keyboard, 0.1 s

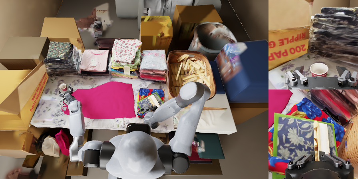R 180 1159 513, 20 73 65, 80 -51 33, 11. L -625 1208 709, -59 30 75, 79 0 62, 84. Camera 1323, 1 86 50, 100 -2 0

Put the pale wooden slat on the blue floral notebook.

R> f1 z16 L> x1
